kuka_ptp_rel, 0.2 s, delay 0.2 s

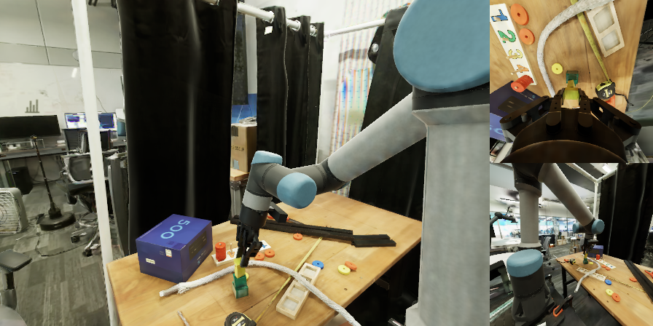R joints -194 -84 125 -134 -75 100, 488 82 117, 11 24 -96, -92 40 0, 27. Camera 54 478 541, 70 -67 -25, -69 -72 -2

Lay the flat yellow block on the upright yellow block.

GRIP(38.0)
